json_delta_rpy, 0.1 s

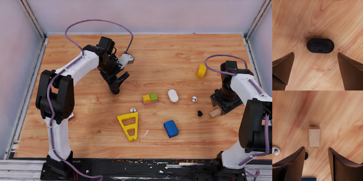R 267 -337 57, 7 -24 -97, -86 -50 7, 48. L 404 139 66, 21 -33 -92, -84 -54 0, 85. Camera -160 -5 943, 50 3 -86, 2 -100 -3

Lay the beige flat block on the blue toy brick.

{"right": {"position": {"x": 0.1, "y": -0.1, "z": 0.4}, "grip": 0.53}, "left": {"position": {"x": 0.3, "y": -0.1, "z": 0.7}}}
